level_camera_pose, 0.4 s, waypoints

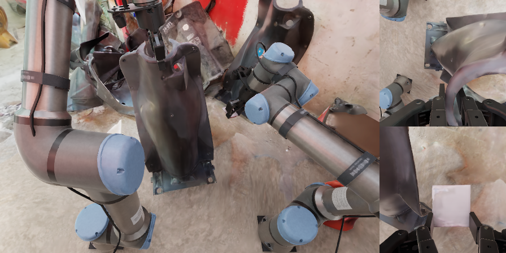R 197 673 528, -27 96 0, 86 24 46, 49. L -76 423 520, 15 96 -23, -26 26 93, 17. Camera 980, 2 82 57, 100 -3 0
R549668382473596500586524546049 L481606380515596477474526593017

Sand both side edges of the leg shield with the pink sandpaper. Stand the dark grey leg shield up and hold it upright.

R543664383470595499580526554038 L476603379513598483477520595000
